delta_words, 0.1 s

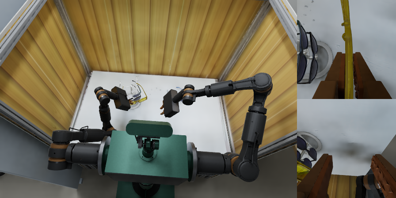R 104 957 507, -42 91 3, 1 3 -100, 32. L -94 987 583, 56 80 23, 32 4 -95, 6. Camera 1198, 2 85 53, 100 -2 0

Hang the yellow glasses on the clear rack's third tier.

R right 0 tipaway 0 open 1 L left 6 away 12 tipaway 0 close 4
